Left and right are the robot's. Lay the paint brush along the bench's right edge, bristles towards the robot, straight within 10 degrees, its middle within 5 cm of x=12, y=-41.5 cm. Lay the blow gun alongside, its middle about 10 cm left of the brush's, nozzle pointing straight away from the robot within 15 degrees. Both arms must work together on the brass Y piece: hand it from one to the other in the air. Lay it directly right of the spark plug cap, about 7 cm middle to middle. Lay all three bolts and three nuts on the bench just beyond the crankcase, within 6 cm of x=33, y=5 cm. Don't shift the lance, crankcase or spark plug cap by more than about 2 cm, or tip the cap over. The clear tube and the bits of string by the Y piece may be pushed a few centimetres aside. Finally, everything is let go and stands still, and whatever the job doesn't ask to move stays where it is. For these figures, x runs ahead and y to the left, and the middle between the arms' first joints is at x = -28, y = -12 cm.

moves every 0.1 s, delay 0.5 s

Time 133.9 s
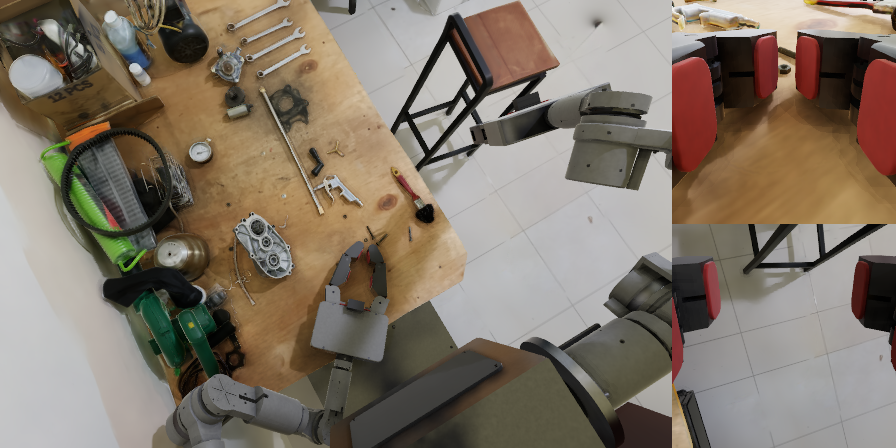C580 R597708347514592537594476525106e638579276 L520759280522525594597505476013e440700199

hold
L500500500500500500510
L500501500499500500523
L500501500498500500509
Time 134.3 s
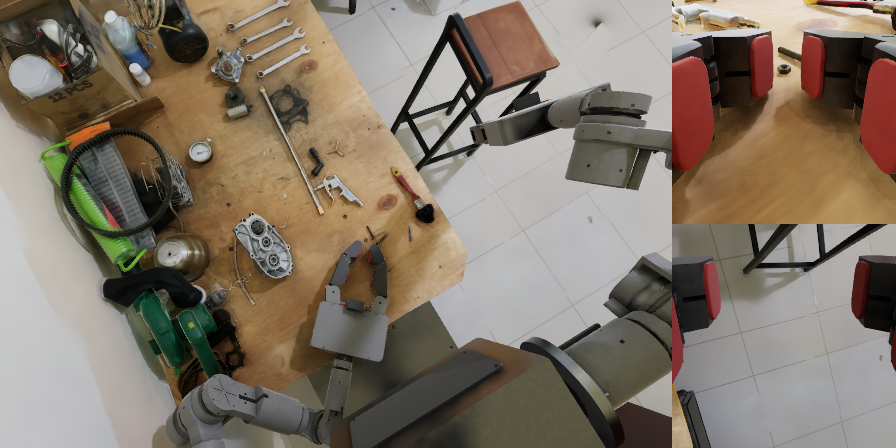C580 R597708347514592537594476525106e638579276 L520759280522524594597505476023e440700199

hold
L500502500500500500505
L500502502500500500507
L501501505
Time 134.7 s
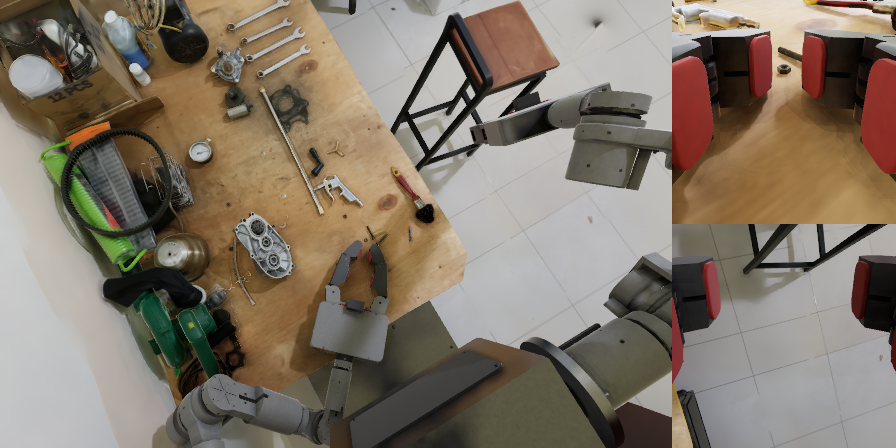C580 R597708347514592537594476525106e638579276 L520759281522525594597505476037e440700199

L501501505e496501498
L500500503e495502496
L501500502499500500505
L501500503
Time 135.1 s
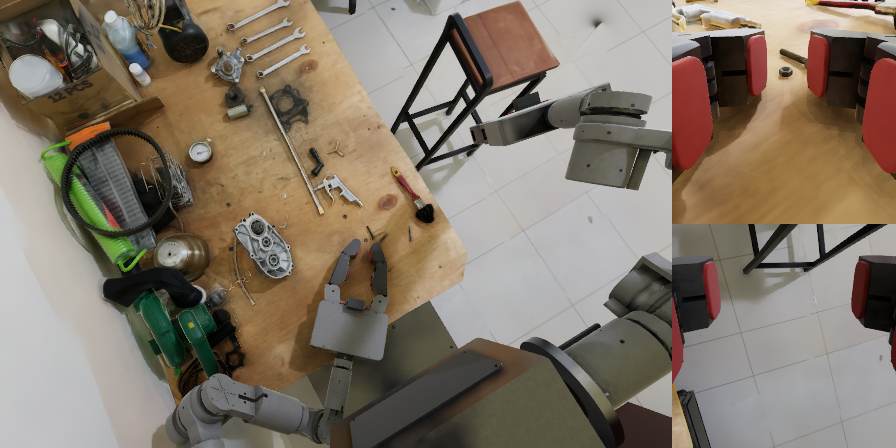C580 R597708347514592537594476525106e638579276 L520759281522525594597505477041e440700199

L500500503
L500501503
L501501502
L501501502
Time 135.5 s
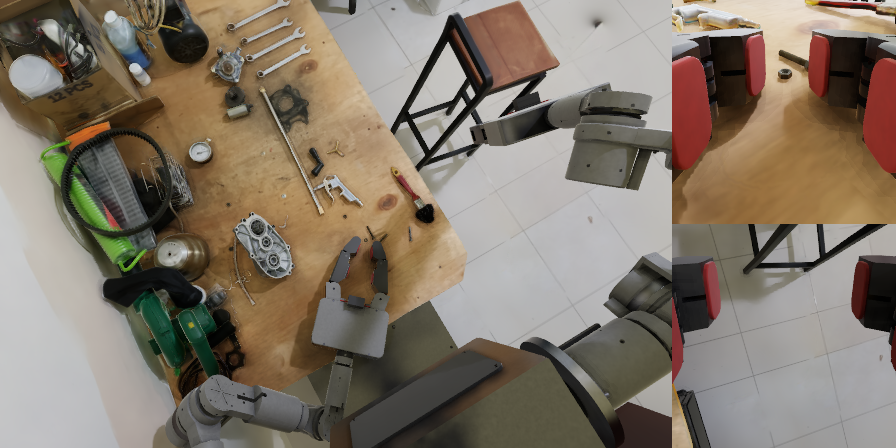C580 R597708347514592537594476525106e638579276 L520759283522525594597505476039e439700199

L501500502
L500500502
L500501502500500500505
L501501502e497502497
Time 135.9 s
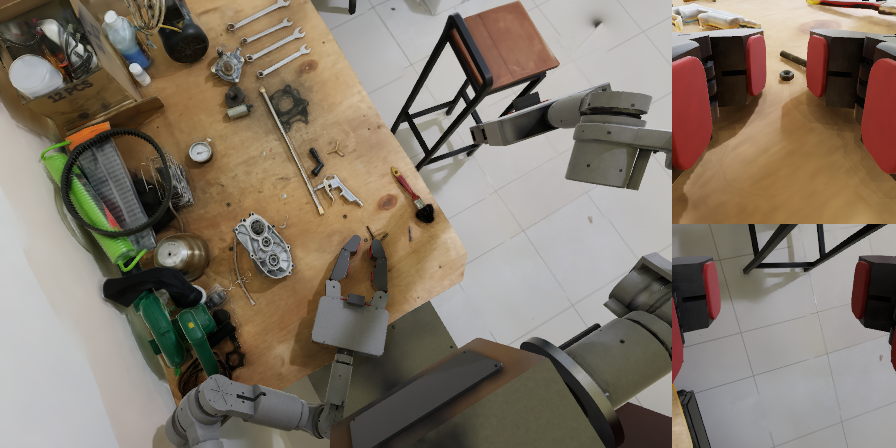C580 R597708347514592537594476525106e638579276 L520759284521525594597505477038e439700199

L501500503e496502497
L501500502
hold
L500500501499500500506
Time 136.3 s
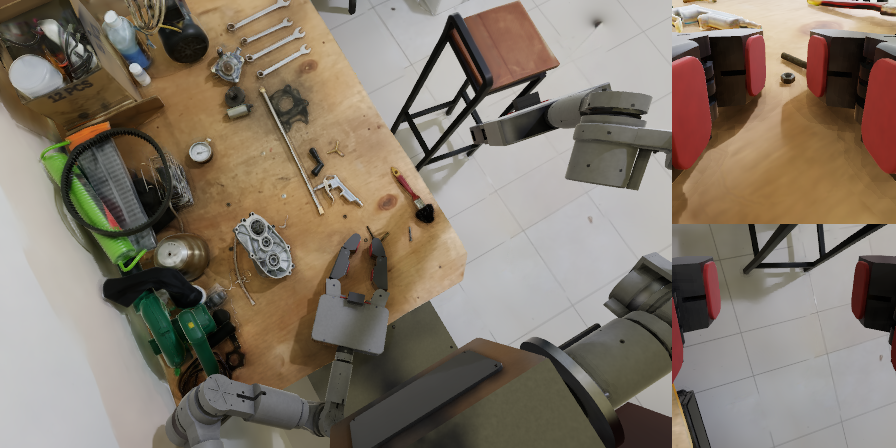C580 R597708347514592537594476525106e638579276 L520759285521525595597505477041e439699199

L501501501
L500502501
L501502500
L500502500499500500505
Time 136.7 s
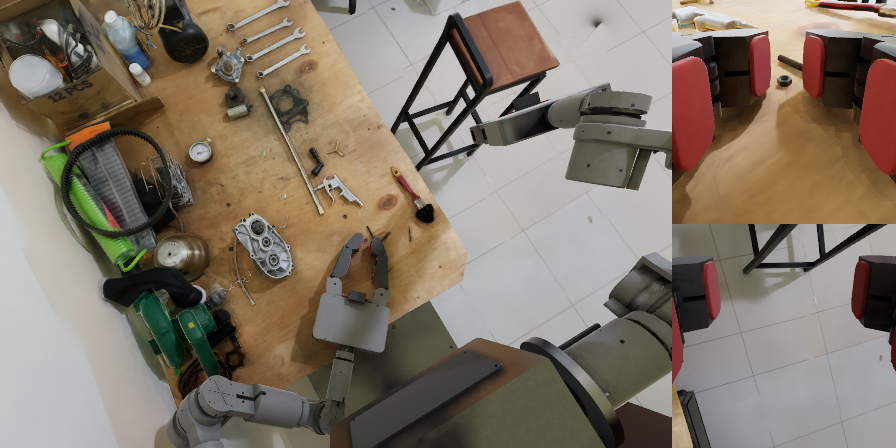C580 R597708347514592537594476525106e638579276 L521759286522525594597505476041e439700199

hold
hold
hold
hold
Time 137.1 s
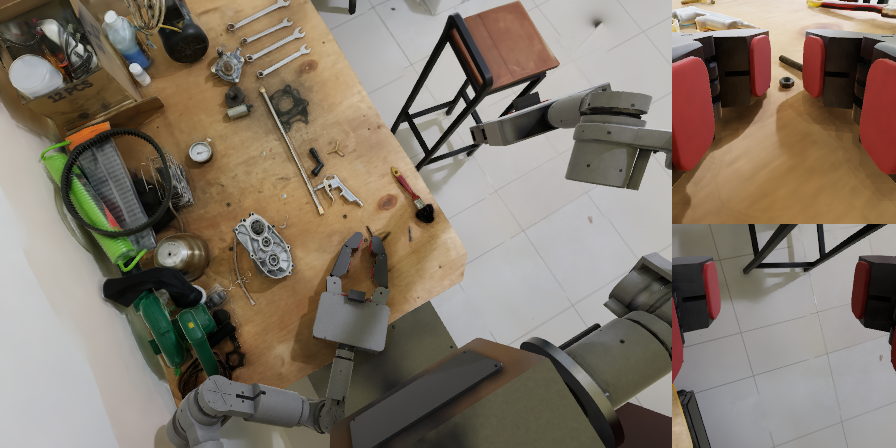C580 R597708347514592537594476525106e638579276 L521759287521525595597505477041e439700199

hold
hold
hold
hold
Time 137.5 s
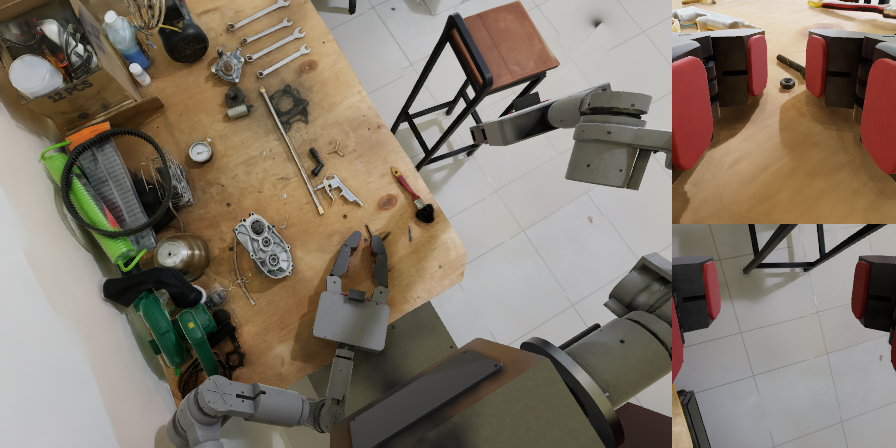C580 R597708347514592537594476525106e638579276 L521759287521525594597505477036e439700199

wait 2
L500500501
L501500502
hold
L501500500500500500495
L500500500500500500495
L500500500500500500493
L500501500500500500493
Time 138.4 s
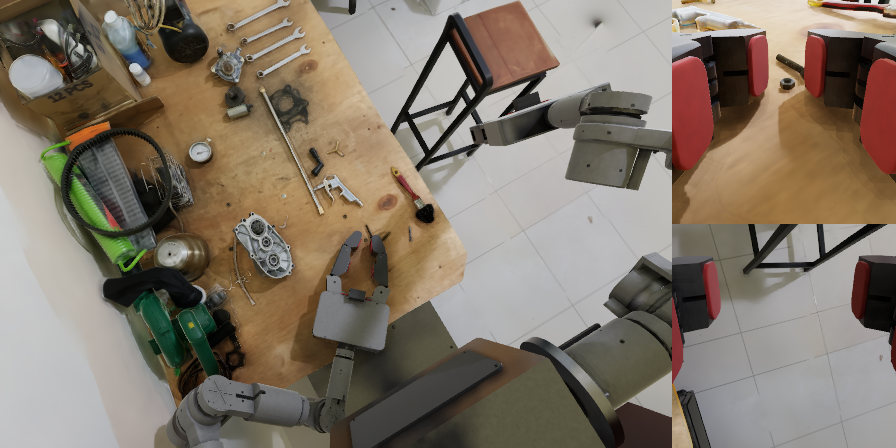C580 R597708347514592537594476525106e638579276 L521759287521525594597505477037e439700199

L500500500500500500493
L500500500500500500493
L500501500500500500494e497504496
L500501500500500500495e497504496
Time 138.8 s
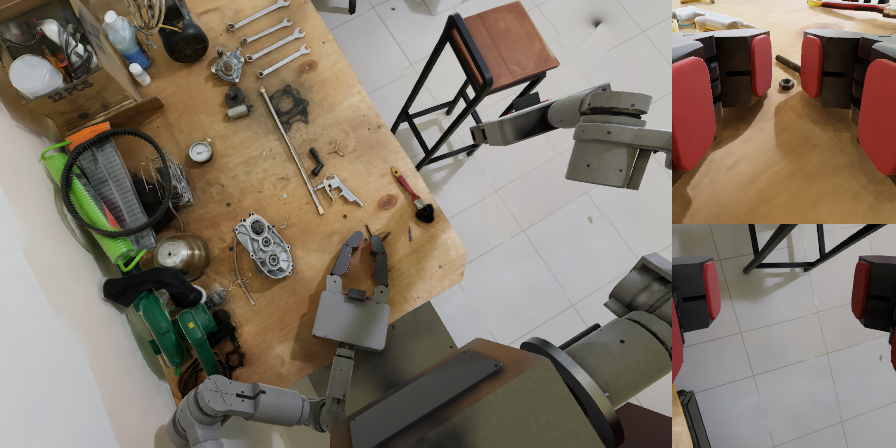C580 R597708347514592537594476525106e638579276 L521759287521526594597505477024e439700199

hold
hold
L500501500500500500496
hold
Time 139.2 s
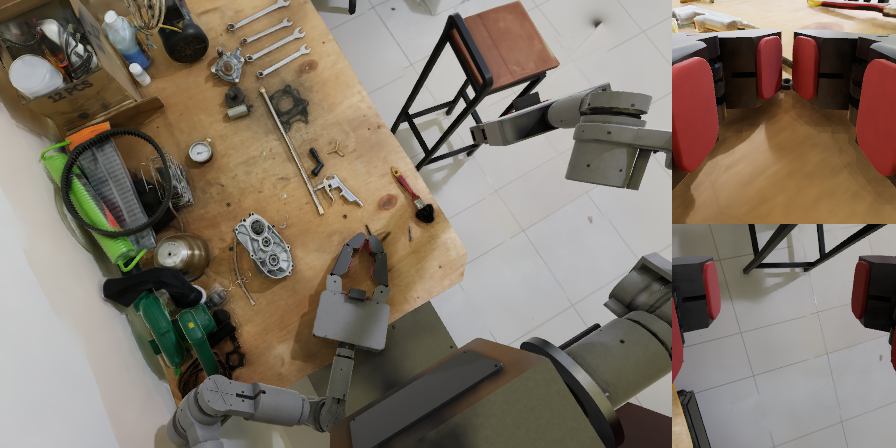C580 R597708347514592537594476525106e638579276 L521759287522526594597505477008e439700199

hold
L500500500501500500507
hold
hold
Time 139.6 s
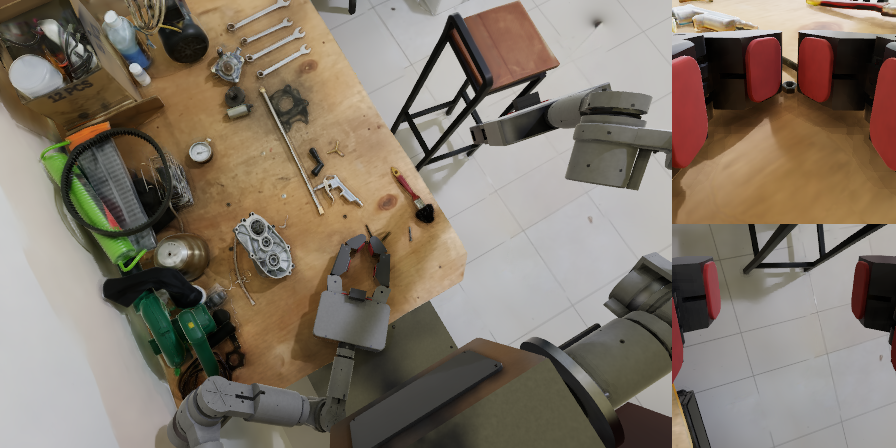C580 R597708347514592537594476525106e638579276 L521759287522526594597505477002e439700198

hold
hold
hold
hold
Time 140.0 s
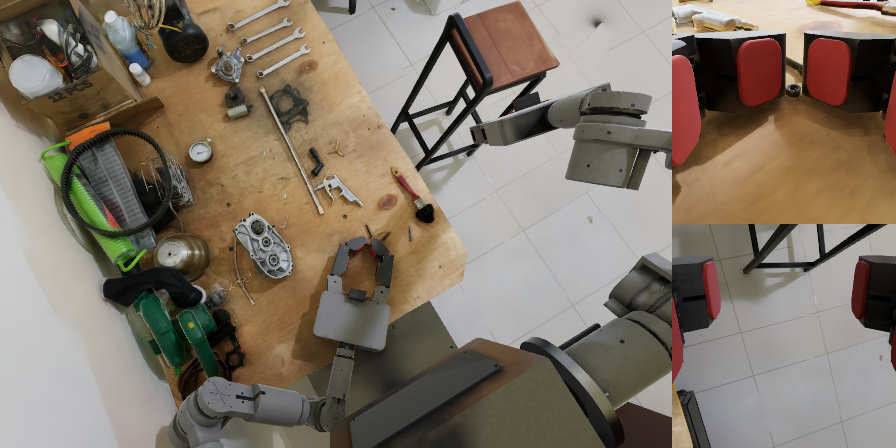C580 R597708347514592537594476525106e638579276 L521760287522525594597505476002e438701198

L500498500
L500497500
L500494500
L500492500
L499484500
L499477501
L500469501
L500464500
L499479500
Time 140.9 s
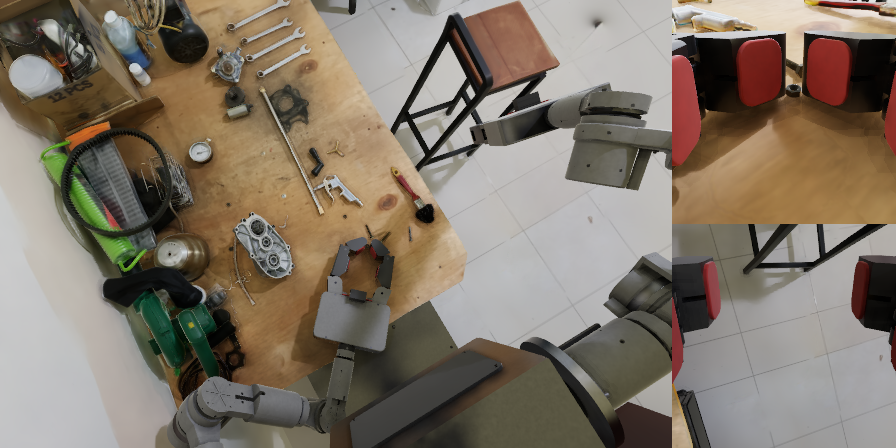C580 R597708347514592537594476525106e638579276 L522758286522525594597505476002e438700198

L499495501
hold
hold
hold
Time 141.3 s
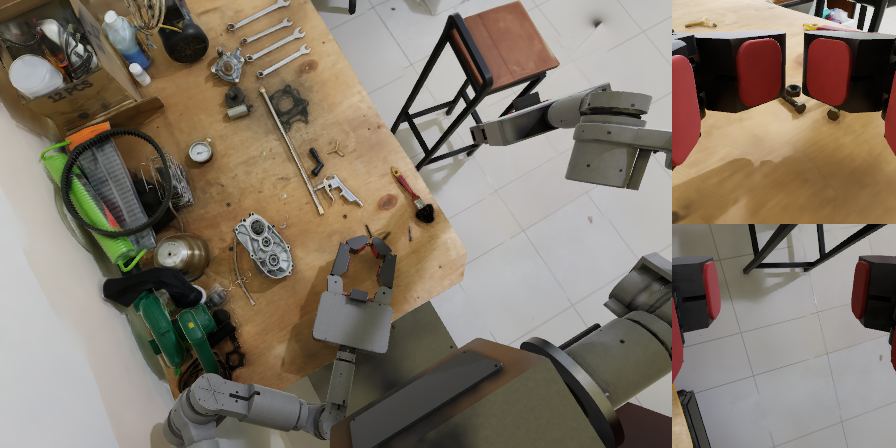C580 R597708347514592537594476525106e638579276 L521746286522525594597505476002e436697200

L501500502499501500500e498497502
L505500506499503500500e497490506
L509502510499505501500e497483511
L513502515498506502500e498475516
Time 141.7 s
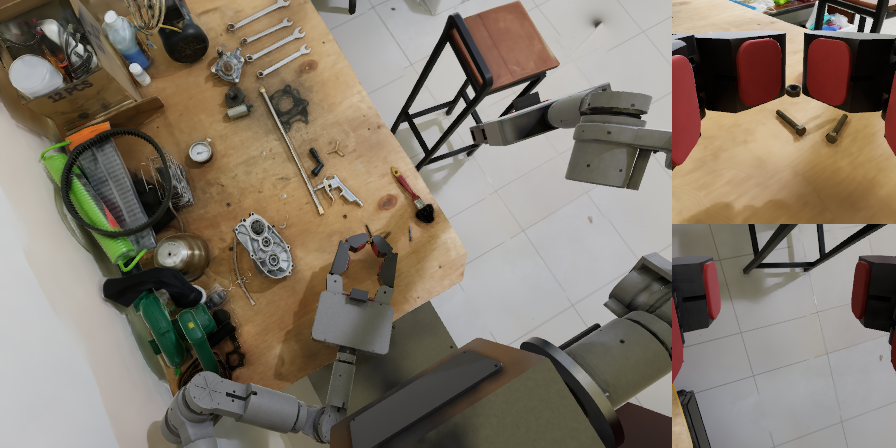C580 R597708347514592537594476525106e638579276 L521744287522525594597505477002e435694202

L513504519497507503500e497466519
L513504521496509504500e496457520
L509505523495509504500e496450520
L504505524494508505500e500444518
L497505523492507506500e502438515
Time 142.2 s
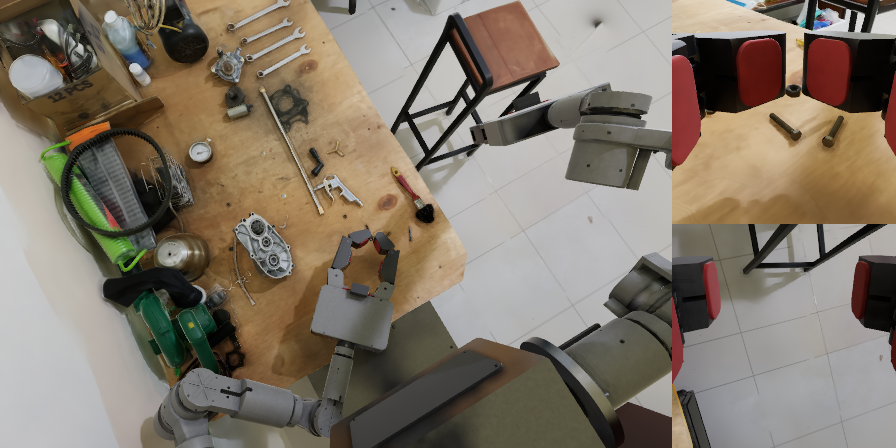C580 R597708347514592537594476525106e638579276 L524745291527528592595506470002e433687206

L489503522491505507500e505434510
L483500520491503507500e509433505
L477495519490501506500e512433499
L472490517490498506500e514433493
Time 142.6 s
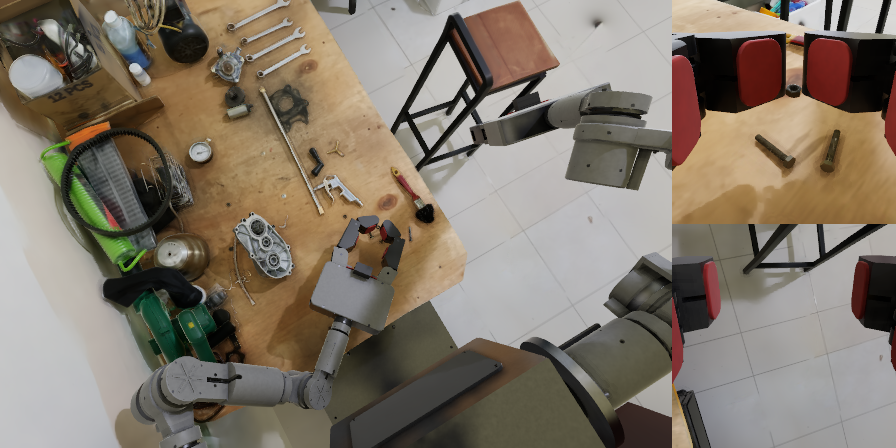C580 R597708347514592537594476525106e638579276 L529747300537537585590508458002e433667213

L469486513490496506500e518438488
L468482510490495505500e519441484
L470478507492495504500e520447480
L472476503493494503500e520454479
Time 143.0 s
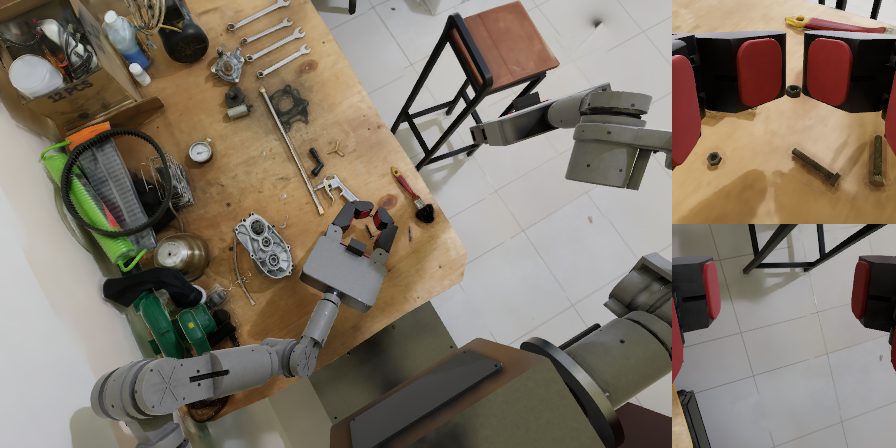C580 R597708347514592537594476525106e638579276 L522748308537552577587510452002e436639216

L476476501494494502500e519461478
L481477499495494501500e518468480
L485481498496495501500e515475482
L489485498497496501500e511483487
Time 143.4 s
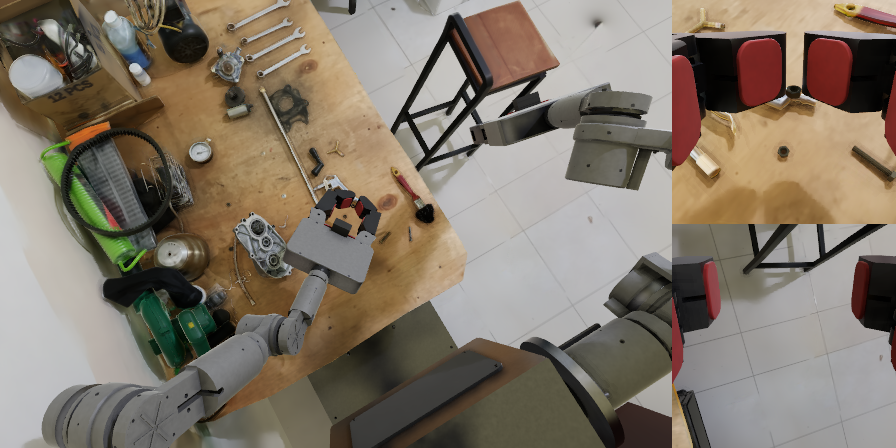C580 R597708347514592537594476525106e638579276 L509741313527565571590510457002e443615210

L494492498498498501500e507491492
L498497500e502497497
hold
hold
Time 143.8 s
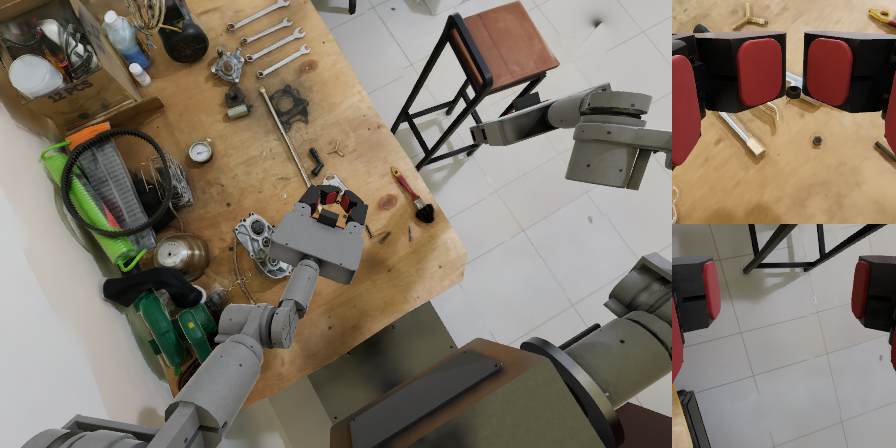C580 R597708347514592537594476525106e638579276 L500732312520571567593508464002e450601202

hold
hold
L492504502499498500500e500502501
L469515509496493500500e500506506
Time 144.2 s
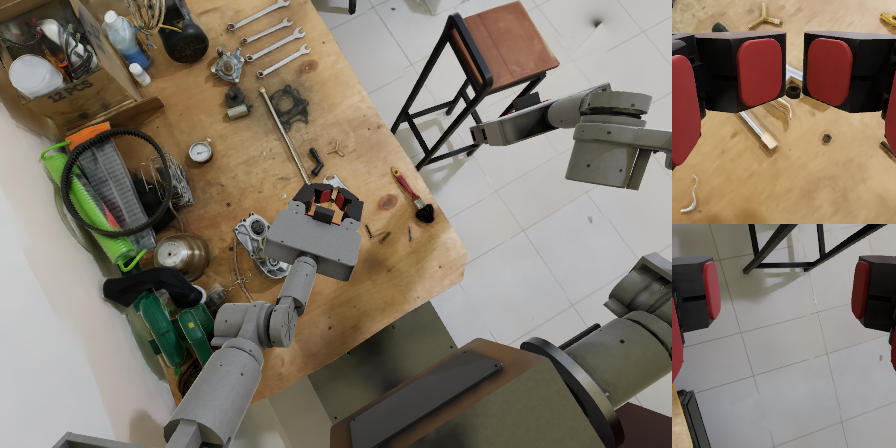C580 R597708347514592537594476525106e638579276 L498729312518572567594508466002e453598200

L442527515492487500500e499512511
L420536516490483500500e498518515
L409539513489481499500e496523518
L409537509488481498500e497526519
L416531506489482497500e497528519
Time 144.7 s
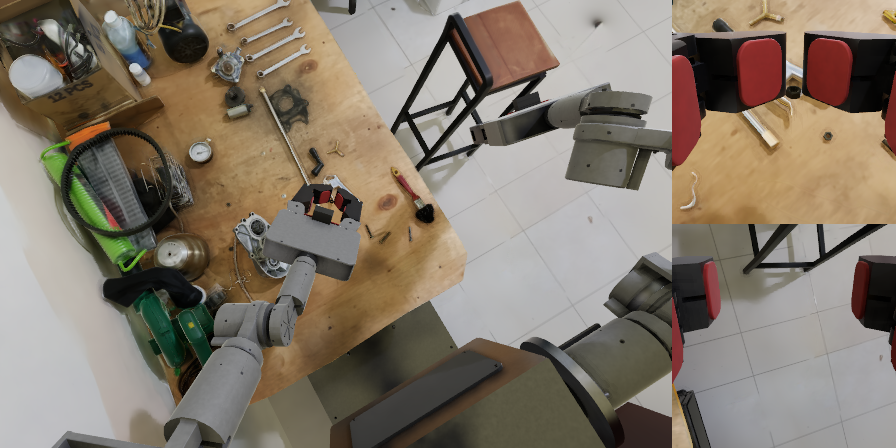C580 R597708347514592537594476525106e638579276 L493732314515574565595507470002e452600201

L427524502491485497500e496528517
L442518501494489497500e496526514
L457511502496492497500e497523511
L473506501497495497500e498519508
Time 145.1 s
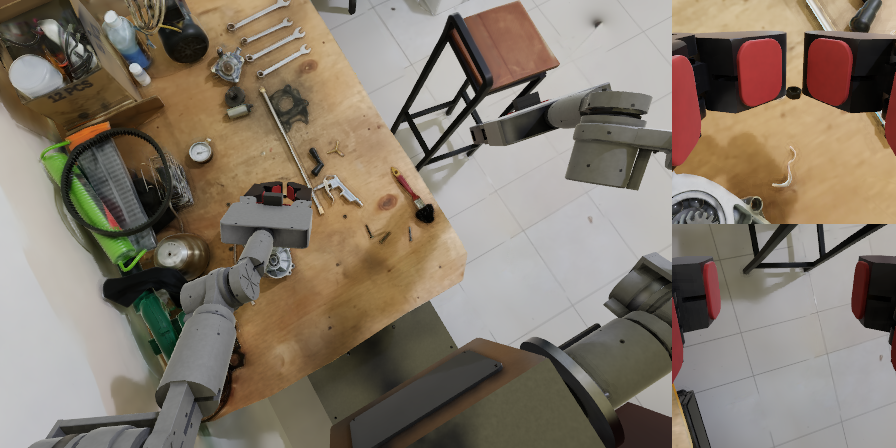C580 R597708347514592537594476525106e638579276 L455747320499584555600504496002e451608208

L487504500498498498500e498512505
L496502500e499505502
hold
hold
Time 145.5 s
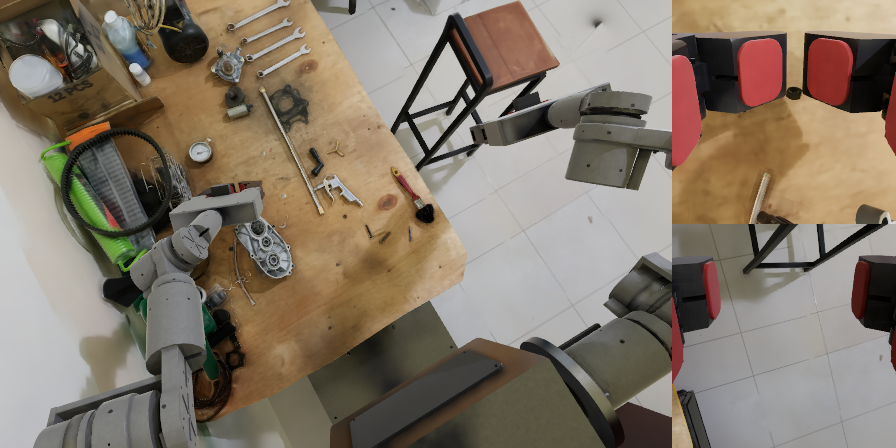C580 R597708347514592537594476525106e638579276 L427755321493589545599500514002e450618214

hold
hold
L500504500
L500507500
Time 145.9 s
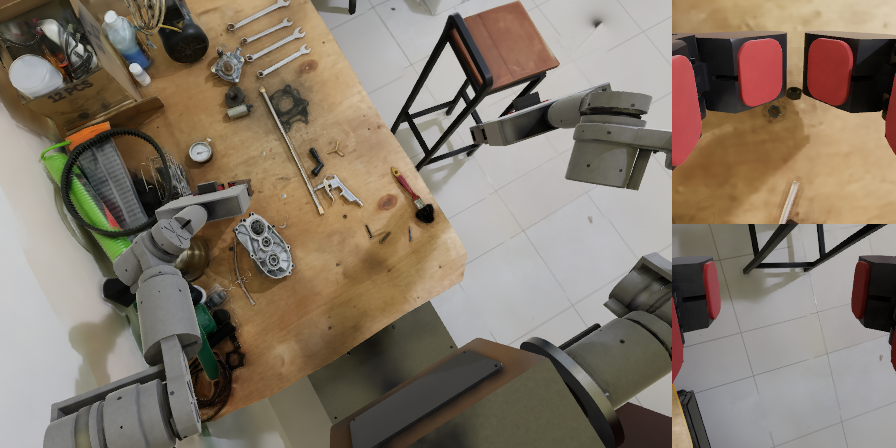C580 R597708347514592537594476525106e638579276 L424756322494590544599499516002e449622216

L500507500
L500505500
L500502500500500500530
L499499500500500500530
L500498500500500500507
L500497501500500500511
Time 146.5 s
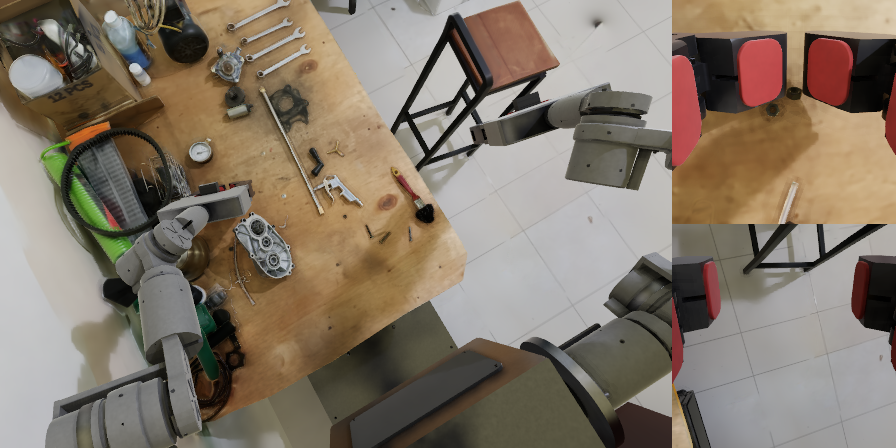C580 R597708347514592537594476525106e638579276 L424758321494590544599499516002e449623216

L500495500
L500493500
L500486500500500500540
L500479499500500500540
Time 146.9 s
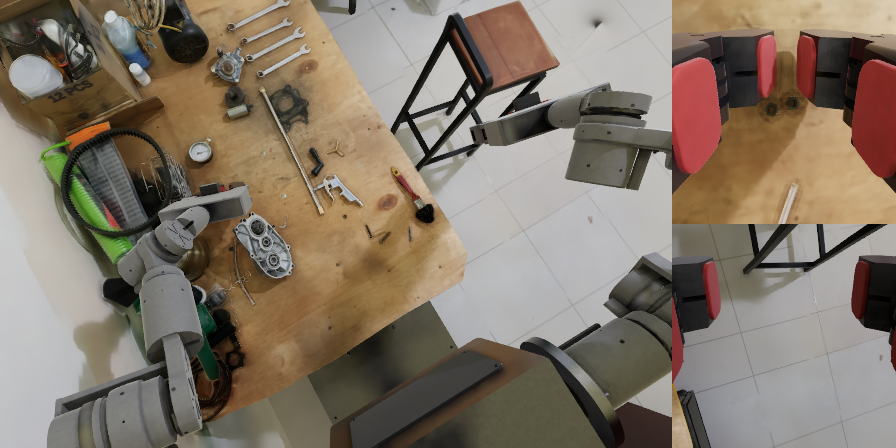C580 R597708347514592537594476525106e638579276 L425758321494590544599499516036e449623216

L499471500500500500540
L499466501500500500540
L500480500500500500515
L500495500
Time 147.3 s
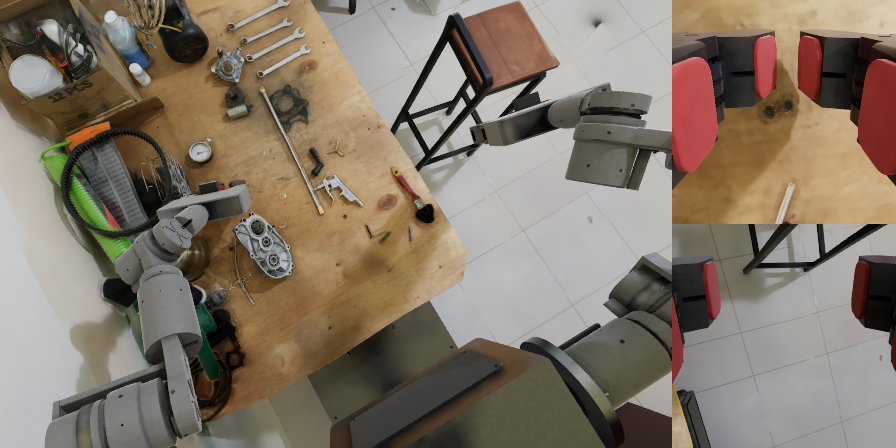C580 R597708347514592537594476525106e638579276 L425755321495590544599498515060e450621215

hold
hold
hold
hold
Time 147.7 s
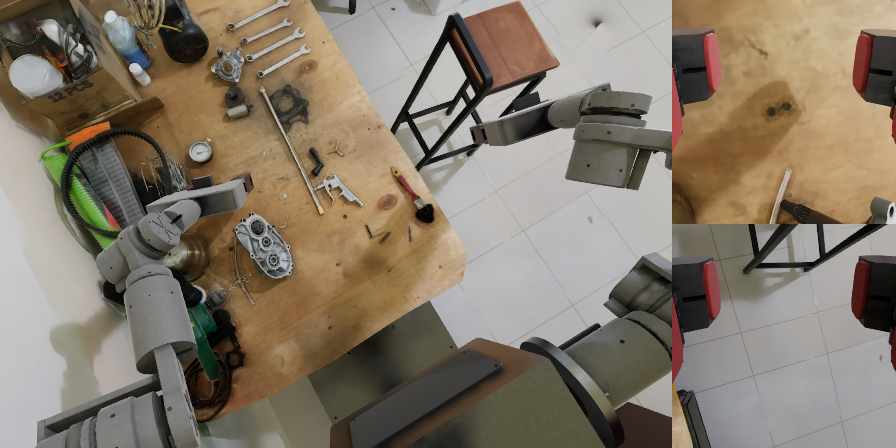C580 R597708347514592537594476525106e638579276 L425743323494589545599499515106e451616213

L500501500500500501500e501499500
L499503499500502503500e502499499
L499507499500506507500e502497498
L502510499501509510500e502496497
L506509502502513512500e502494496
L514506506503517513500e502494496
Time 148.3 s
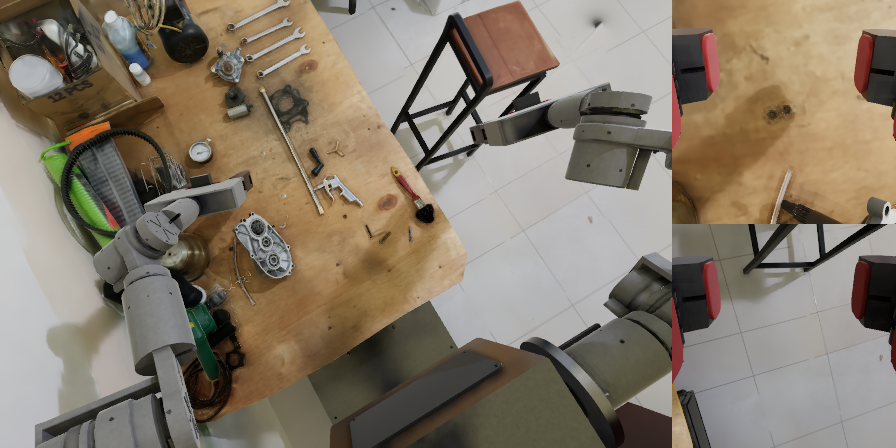C580 R597708347514592537594476525106e638579276 L424743322494590544599499516106e451615213

L526502510505520514500e502493495
L541496515508523515500e503492495
L559489519510527514500e503492495
L577481520512531512500e502493495
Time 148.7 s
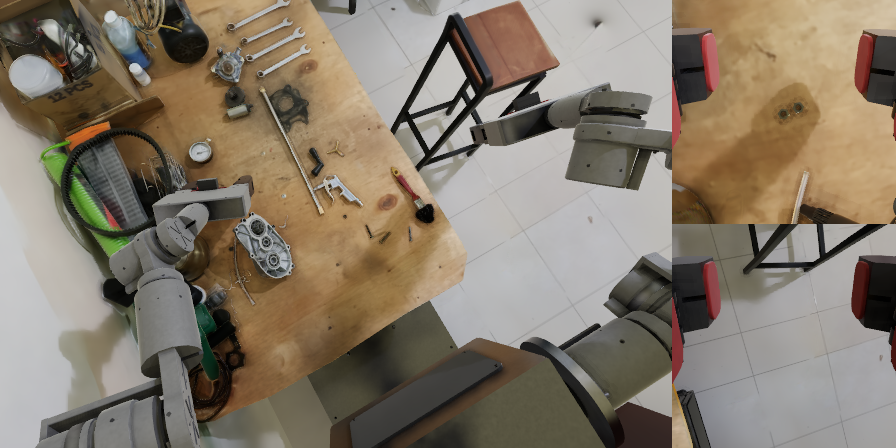C580 R597708347514592537594476525106e638579276 L425748321488588546599512503106e452614212

L596474516514532509500e501492494
L611466509515532506500e502493495
L620459499516533504500e502493495
L623454487517532502500e501493495
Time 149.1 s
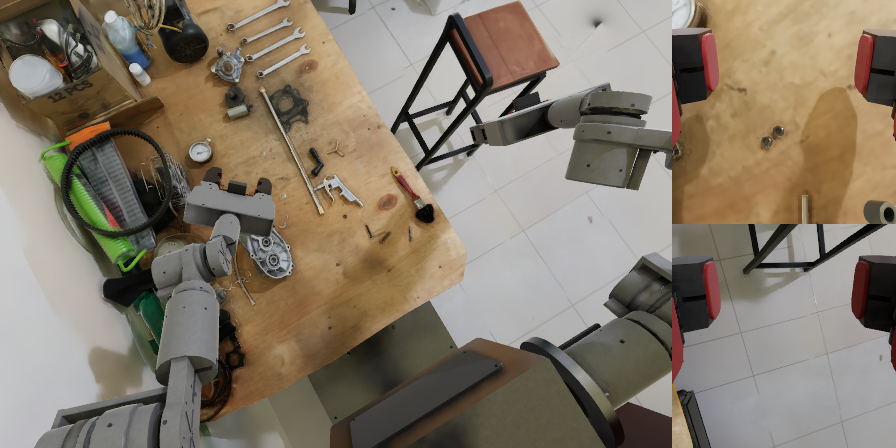C580 R597708347514592537594476525106e638579276 L442746327488580559590534472106e453611210

L618451476516529499500e500494496
L605452468514525497500e500495496
L588457466512521496500e500496497
L564467470509516496500e500498498
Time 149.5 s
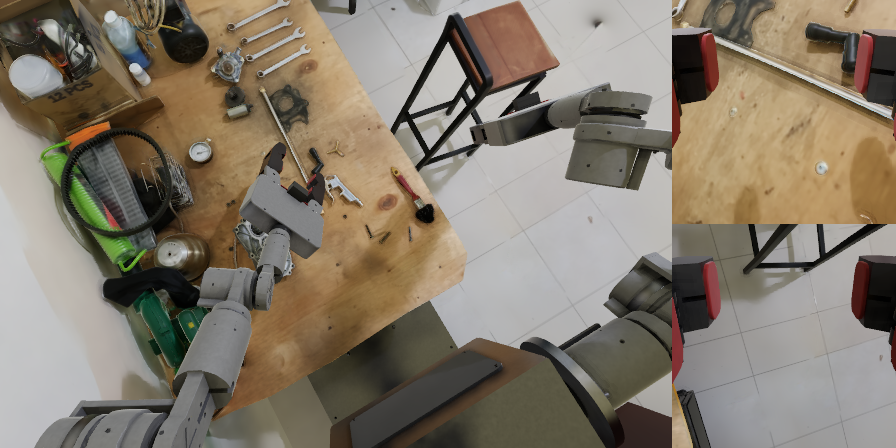C580 R597708347514592537594476525106e638579276 L488733331513564575564552444106e453608208

L537480481505509497500e500499499
L515492493502503499500e500500500
L504498498
L502499499
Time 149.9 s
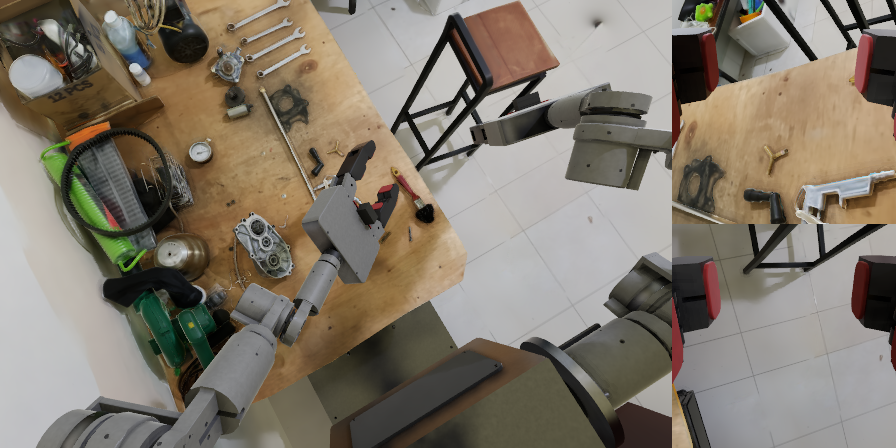C580 R597708347514592537594476525106e638579276 L534713318545547576543563435106e453606206

L502499499
L502499499
L502499499
hold
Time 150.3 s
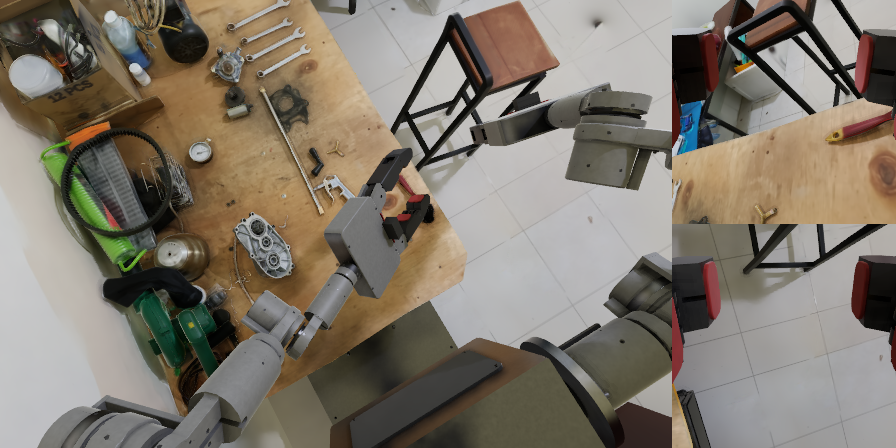C580 R597708347514592537594476525106e638579276 L542709314551543574539565435106e453606206

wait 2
L500501500e498503502
L500506500499499496500e496509506
L500513500498497492500e495518511
L499520498498496490500e493527516
L497526496497495487500e491536518
L496530494496493485500e491543519
L495535489496492484500e492550518
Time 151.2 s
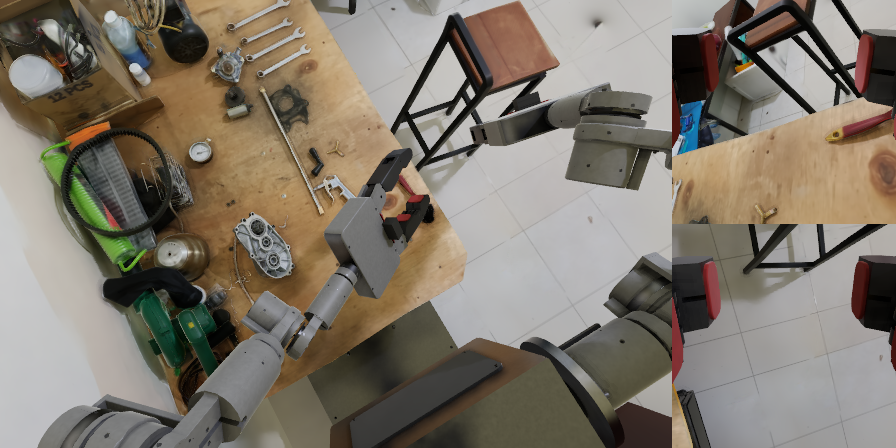C580 R597708347514592537594476525106e638579276 L543709314552542574541564435106e452608207

L492539484495491484500e493556516
L490541478495490484500e495559511
L489540474495490484500e498561507
L488539469495490485500e500561502
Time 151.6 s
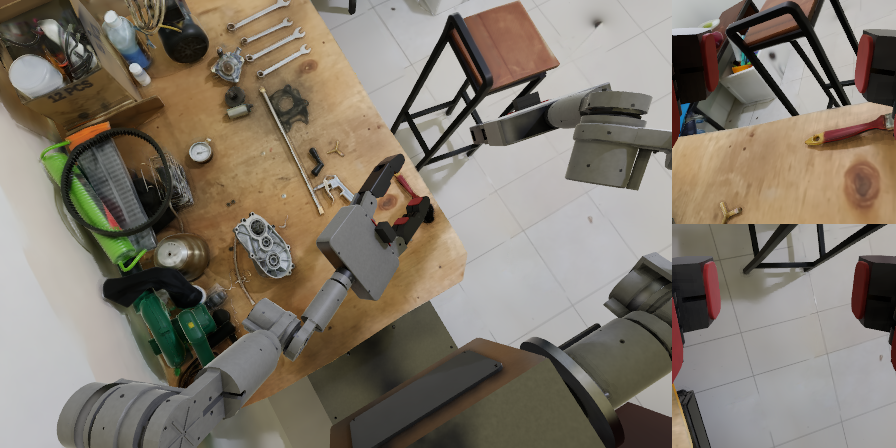C580 R597708347514592537594476525106e638579276 L541719313553535577557552437106e449622214

L489537465495489487500e503559498
L489533463495490488500e505556494
L489529463495491489500e505549491
L491522466496492492500e507542489
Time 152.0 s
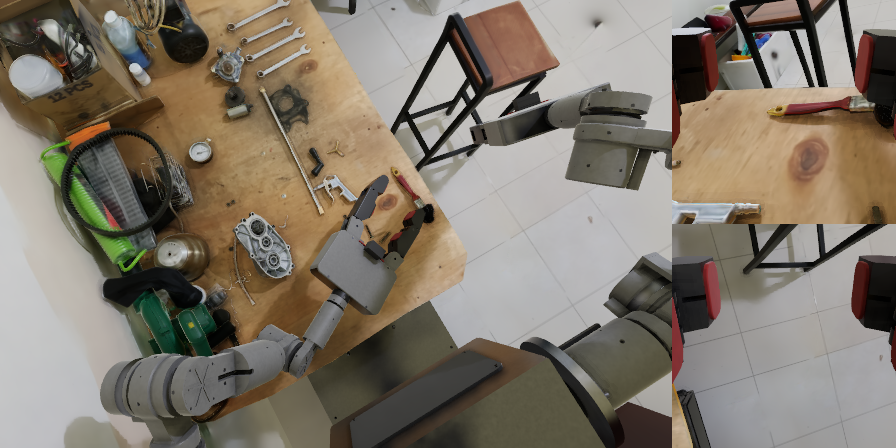C580 R597708347514592537594476525106e638579276 L537735305549528582576532443106e448646218

L493518469497493494500e507535489
L494512477498495495500e506526491
L496508486499497497500e503514494
L498504495e501506498
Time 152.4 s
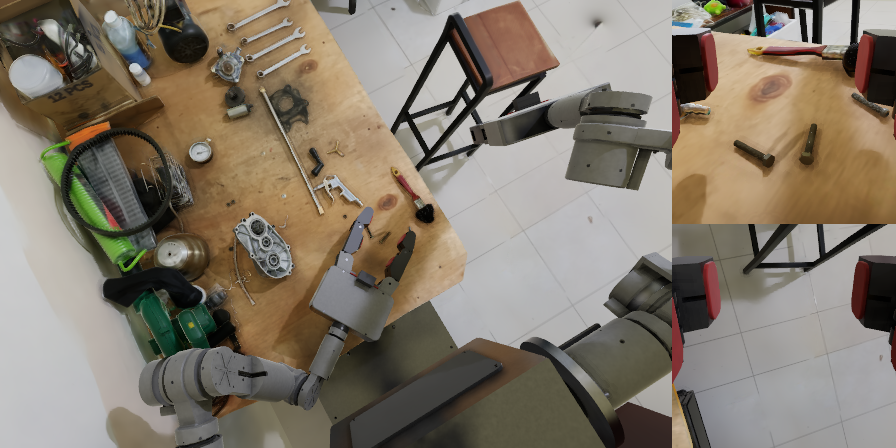C580 R597708347514592537594476525106e638579276 L533749289542525587588513454106e449668217

hold
hold
hold
hold
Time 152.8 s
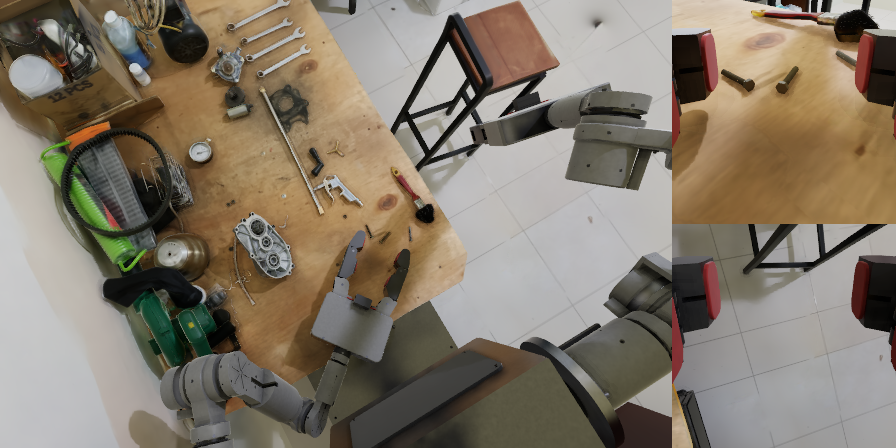C580 R597708347514592537594476525106e638579276 L530755279537525589592505460106e451679214

L500501499500500500460
L500502499500500500460
L501502499500500500481e484510494
L501502500500500500487e479513492
L500503499499500500513
L500503499
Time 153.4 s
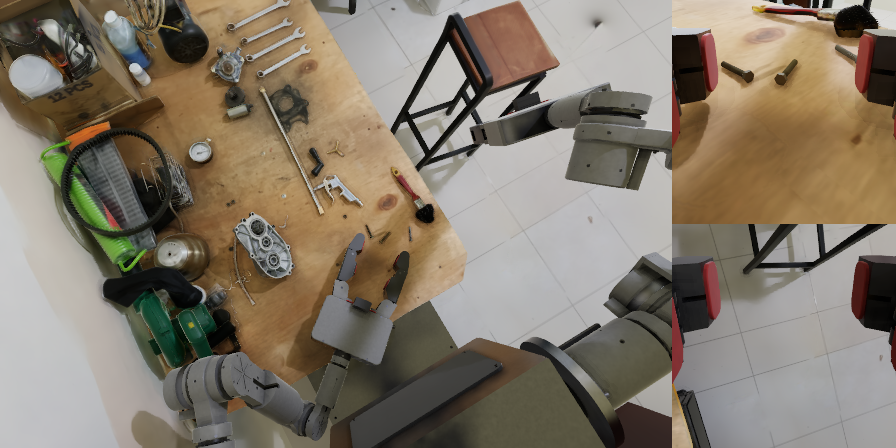C580 R597708347514592537594476525106e638579276 L530755279537525589592505460068e451681213

L500503500e486510492
L500502500500500500505e483513490
L500503499500500500506
L500503500
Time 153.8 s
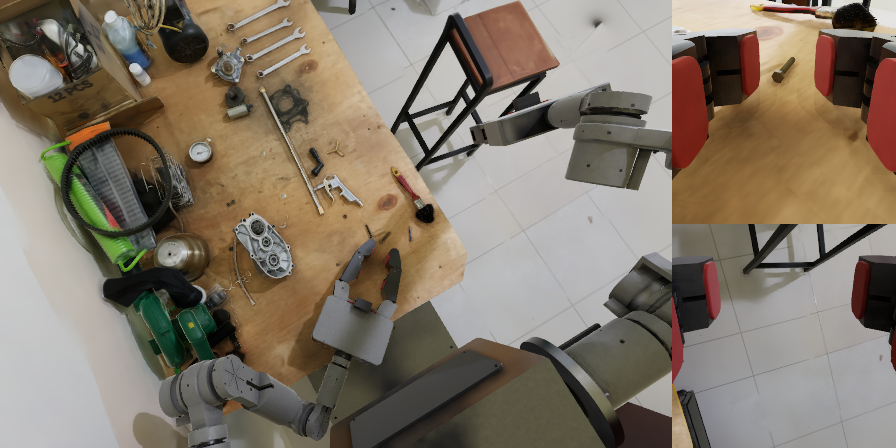C580 R597708347514592537594476525106e638579276 L530756279537526589592505460046e446685211

L500503500
L500503499e489509492
L500502499500500500505e487511491
L500503499500500500506
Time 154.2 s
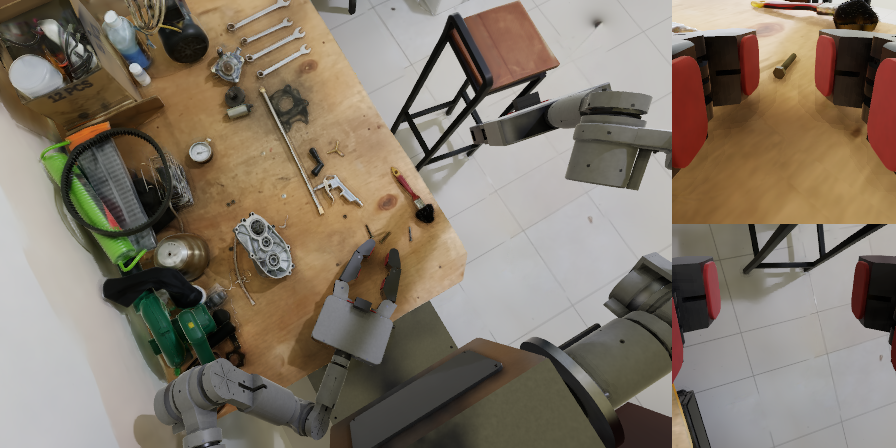C580 R597708347514592537594476525106e638579276 L530757279537526589592505460049e442688209

L500503500
L500502500
Le493505495
L501501500500500500505e493505494
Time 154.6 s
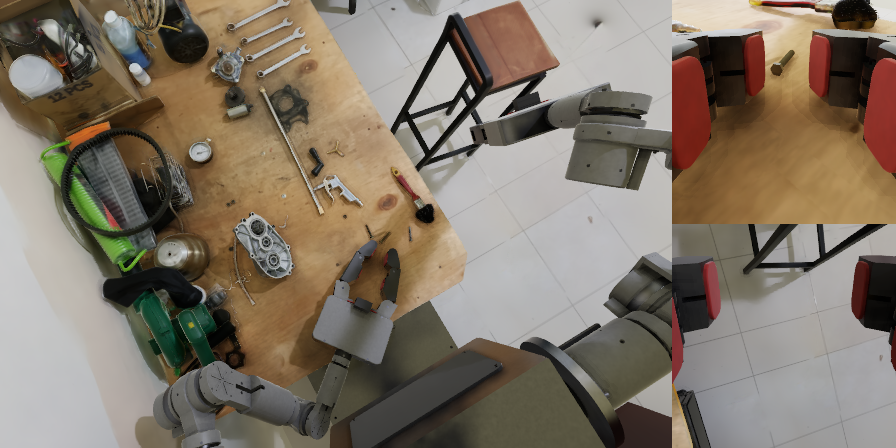C580 R597708347514592537594476525106e638579276 L530758279537526589592505460050e441690207

L501501501500500500505
L501501502
L501501502
L501501502500500500505
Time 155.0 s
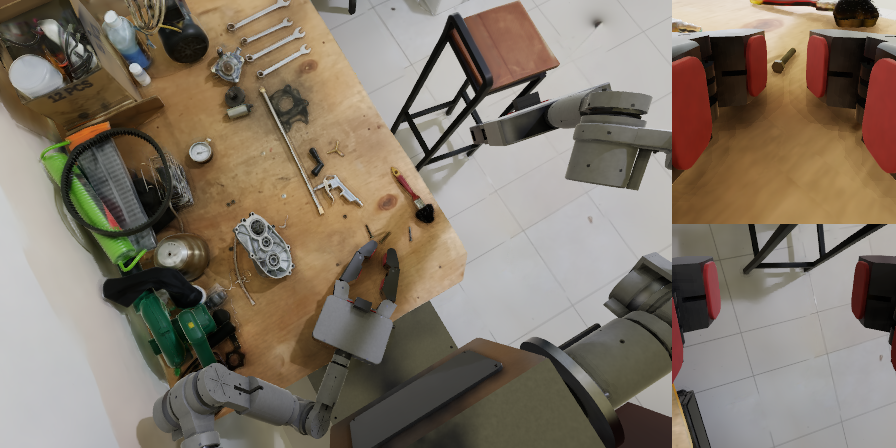C580 R597708347514592537594476525106e638579276 L531759279538526589591505460044e440691206

L501501502e493503496
L500501503e492504495
hold
L500500501
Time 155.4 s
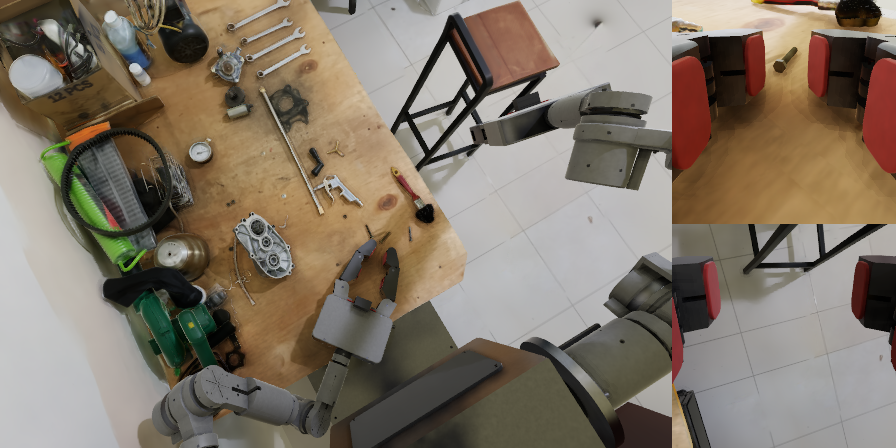C580 R597708347514592537594476525106e638579276 L530759280537525589592505460048e438692205

L501500502
L501500502
L501501502
L501501502500500500505
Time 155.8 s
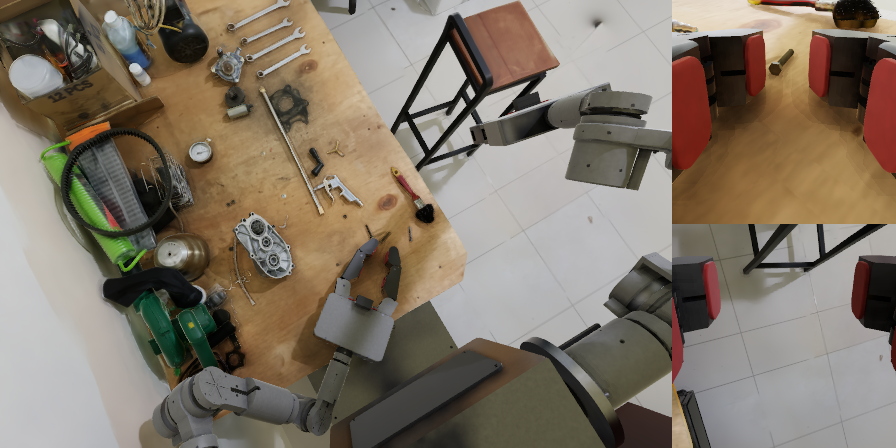C580 R597708347514592537594476525106e638579276 L531759280538525589592505460047e438693204

L501500502e495503496
L501500502e494503496
hold
L500501501
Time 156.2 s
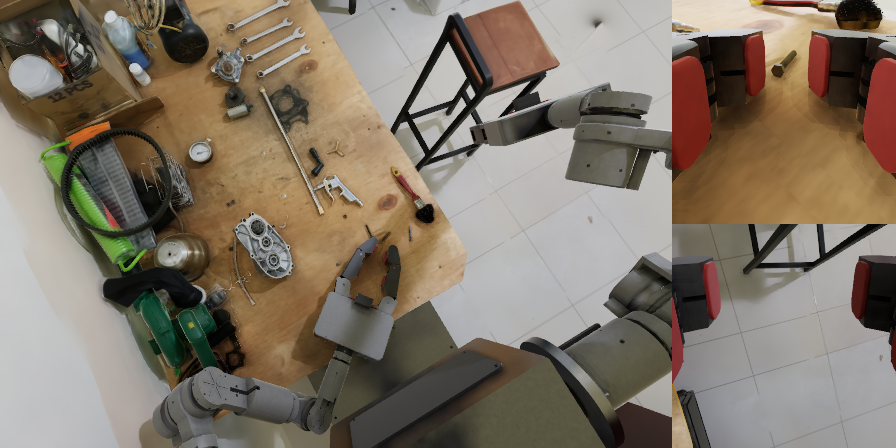C580 R597708347514592537594476525106e638579276 L531759281537525589592505460049e437693204

L500501502500500500506
L501500502
L501500502
L501500502
